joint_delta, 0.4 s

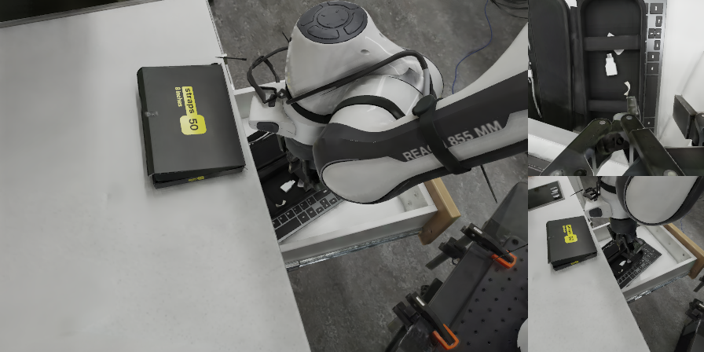R joints -10 8 19 -137 -6 146 -65, 501 79 10, 3 -2 -100, -98 19 -3, 34. Camera 313 380 632, 33 -36 -87, -73 -68 0

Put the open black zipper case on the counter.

R519589477518425553567501
